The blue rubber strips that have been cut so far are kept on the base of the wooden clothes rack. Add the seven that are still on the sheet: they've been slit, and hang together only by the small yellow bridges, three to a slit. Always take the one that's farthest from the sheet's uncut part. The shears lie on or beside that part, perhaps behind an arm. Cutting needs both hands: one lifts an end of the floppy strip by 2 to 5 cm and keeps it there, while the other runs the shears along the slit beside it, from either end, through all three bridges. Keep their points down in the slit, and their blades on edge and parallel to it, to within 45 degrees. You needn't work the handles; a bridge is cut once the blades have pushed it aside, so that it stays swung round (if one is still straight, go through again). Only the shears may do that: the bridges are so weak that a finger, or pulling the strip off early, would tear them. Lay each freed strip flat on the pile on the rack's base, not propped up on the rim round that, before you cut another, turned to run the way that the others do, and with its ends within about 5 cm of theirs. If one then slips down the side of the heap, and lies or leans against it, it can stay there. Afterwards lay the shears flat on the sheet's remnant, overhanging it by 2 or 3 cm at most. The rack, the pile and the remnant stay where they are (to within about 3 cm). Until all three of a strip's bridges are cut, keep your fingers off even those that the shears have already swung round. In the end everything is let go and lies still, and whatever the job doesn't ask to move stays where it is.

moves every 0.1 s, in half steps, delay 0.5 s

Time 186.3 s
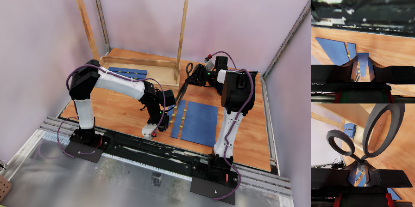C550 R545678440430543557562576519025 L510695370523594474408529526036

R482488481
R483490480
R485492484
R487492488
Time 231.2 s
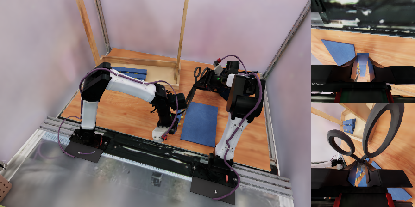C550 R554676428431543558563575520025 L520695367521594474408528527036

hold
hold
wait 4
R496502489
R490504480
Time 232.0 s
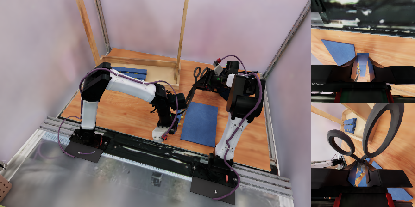C550 R554676428430542557562576521025 L520695367521594474408528527036

R489502482
R494494495
R500488507507500498490
R502490511507502498490
R498490503
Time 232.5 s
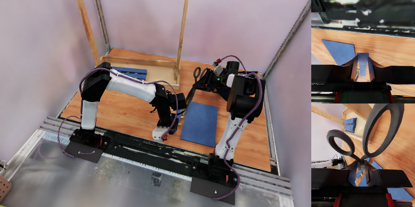C550 R553676427429542557562576520025 L520695367521594474408528527036

R495488496
R496490495
R498492499
R499496504
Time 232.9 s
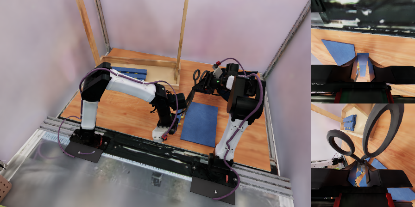C550 R552677424429543556561577519025 L520695367521594474408528527036

R499500504
R496500499
R492498494
R492498494
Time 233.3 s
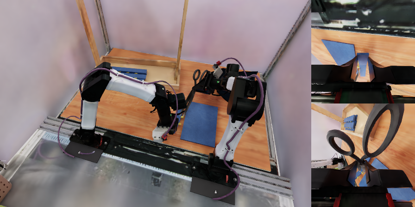C550 R552676423429542557562576521025 L520695367521594474408528527036

R492498497
R493500500
R494502501
R490502497
R488502493
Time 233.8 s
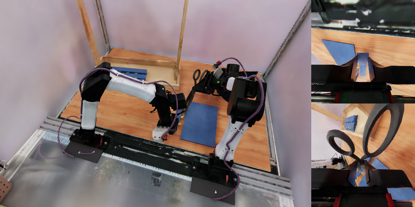C550 R552676423429541558562575522025 L520695367521594474408528527036

R486502489
R484502485
R485502486
R486504485493502500490
R489504492493502500490
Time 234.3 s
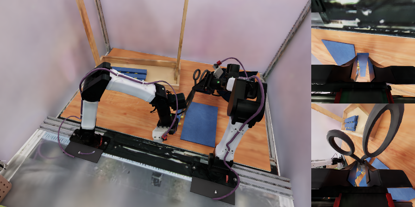C550 R552675422430541558562575522025 L520695367521594474408528527036

R492506497494502498490
R494508498493502500490
R494508498493502500490
R494506491493502500490
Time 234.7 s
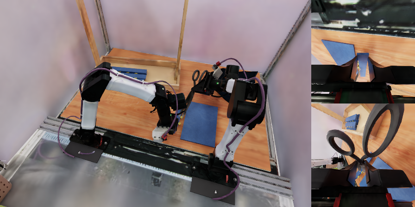C550 R550675420429540558562575523025 L520696367521594474408528527036

R494504485493502500490
R494500481493502500490
R494498478494502498490
R496498479494502498490
R498500479
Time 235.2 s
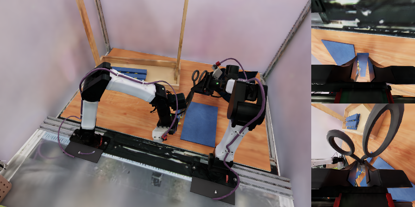C550 R550674419429540558562575524025 L520696367521594474408528527036

R499504484
R502508491
R502512497
R503512500
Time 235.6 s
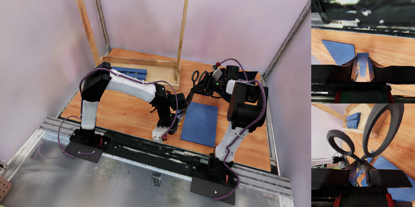C550 R549673417429540558561575523025 L520696367521594474408528527036

R503512500
R504512501
R504512501
R504510501
